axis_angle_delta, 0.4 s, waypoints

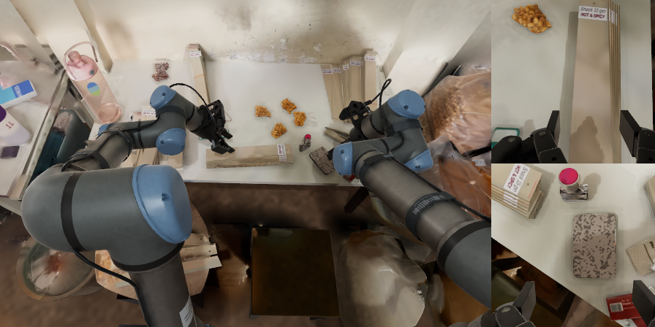R 595 -262 131, 14 25 -96, 54 -83 -14, 87. L 647 102 89, 5 -60 -80, -98 -18 7, 58. Camera 74 39 958, 49 1 -87, 3 -100 1

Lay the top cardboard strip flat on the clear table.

right position: 0.0 0.0 0.1; rotation: -0.23 0.58 -0.78 0.8; gripper: 8.8
left position: -0.2 -3.0 -3.2; rotation: -0.35 0.04 -0.94 4.0; gripper: 5.7
